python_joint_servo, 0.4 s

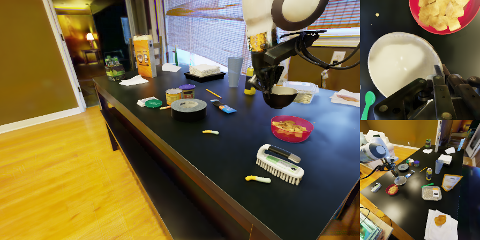R joints -10 13 4 -140 -33 145 41, 444 -87 114, -11 -28 -95, 30 91 -30, 4. Camera 169 512 327, 71 -53 -45, -62 -78 -6
arm.servo_j([-0.172, 0.223, 0.063, -2.452, -0.573, 2.526, 0.716])
arm.gripper.move(0.004)

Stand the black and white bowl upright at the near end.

arm.servo_j([-0.233, 0.133, -0.016, -2.568, -0.532, 2.530, 0.847])
arm.gripper.move(0.000)
